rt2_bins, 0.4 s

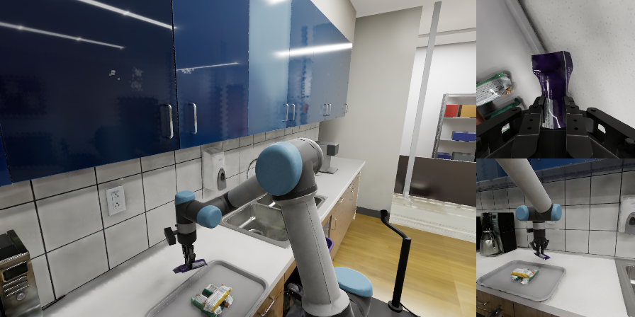R 569 95 97, -1 0 -100, 89 -46 0, 18. Camera -75 666 727, 56 -80 -23, -82 -57 0

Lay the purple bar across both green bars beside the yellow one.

0 82 135 120 129 127 182 255
